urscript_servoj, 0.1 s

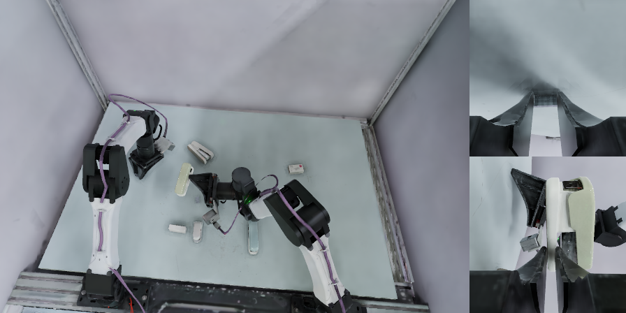R joints 40 131 62 59 -50 -105, 352 125 101, 1 99 -11, -14 10 98, 9. L joints -1 142 117 -74 -7 36, 410 338 12, -16 12 -98, -60 -80 0, 24. Camera -84 -28 938, 54 2 -84, 7 -100 2
servoj([0.6913, 2.2818, 1.0856, 1.0282, -0.8701, -1.8290]) # right
rq_move(228) # right
servoj([-0.0210, 2.4789, 2.0409, -1.2995, -0.1259, 0.6203]) # left
rq_move(186) # left

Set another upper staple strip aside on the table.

servoj([0.6892, 2.2837, 1.0851, 1.0243, -0.8687, -1.8287]) # right
rq_move(255) # right
servoj([-0.0210, 2.4789, 2.0408, -1.2995, -0.1264, 0.6214]) # left
rq_move(108) # left
